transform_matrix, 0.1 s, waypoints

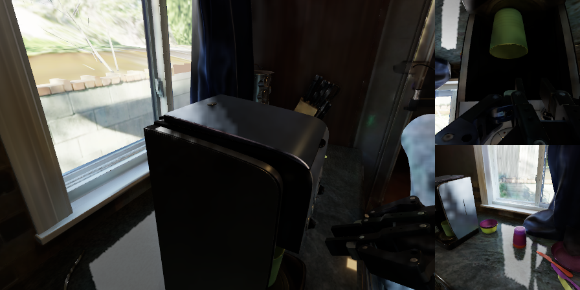R 198 264 216, 80 -15 -58, 20 98 1, 25. Camera 240 538 446, 41 -83 -39, -90 -44 0
matrix: -0.568 0.196 0.799 0.198 0.123 0.981 -0.153 0.264 -0.813 0.012 -0.582 0.216; gripper: 0.025

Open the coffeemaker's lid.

matrix: -0.673 0.057 0.737 0.198 0.038 0.998 -0.043 0.244 -0.738 -0.001 -0.674 0.310; gripper: 0.000
